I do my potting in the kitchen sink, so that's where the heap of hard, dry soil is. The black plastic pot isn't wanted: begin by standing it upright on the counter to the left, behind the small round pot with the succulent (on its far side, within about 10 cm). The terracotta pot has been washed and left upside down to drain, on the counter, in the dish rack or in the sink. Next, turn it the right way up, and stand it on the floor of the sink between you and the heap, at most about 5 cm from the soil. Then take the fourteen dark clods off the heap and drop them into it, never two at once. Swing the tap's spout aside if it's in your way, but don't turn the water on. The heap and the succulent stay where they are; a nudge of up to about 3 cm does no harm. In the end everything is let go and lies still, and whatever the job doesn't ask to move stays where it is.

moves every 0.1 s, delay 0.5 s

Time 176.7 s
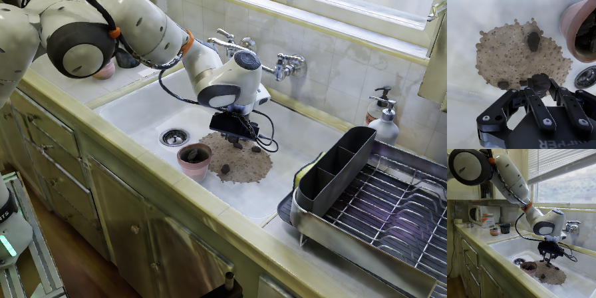C539 R502697509491594532404483524028e426574433

R456496481501497499490
R466493485500496499490
R470492487500496499490
R473491489501497499490
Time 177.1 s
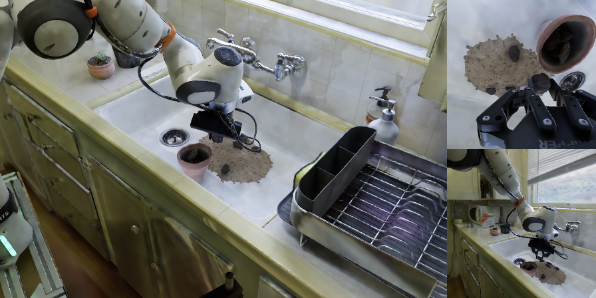C539 R491696504490595531405482524028e420565430

R474492490501497499490
R476493491501497499490
R478493492500496499490
R480493493500496499490
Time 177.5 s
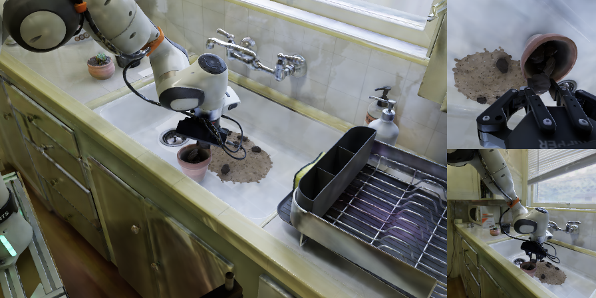C539 R483698500490595531405482524028e416562429

R481492494501496499490
R481492494501497499490
R483492494501497499490
R485492495501497499519
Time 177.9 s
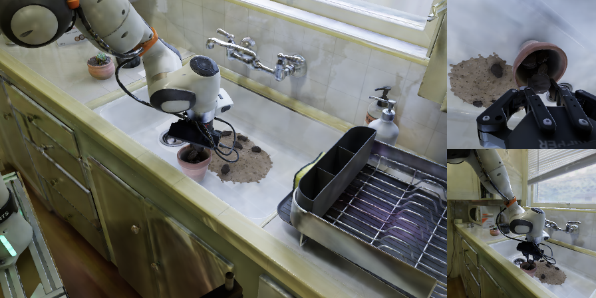C539 R479698498490594531405482525028e414559428

R487492497501497499519
R489492498501496499519
R490492498500496499513
R491492498500496499505
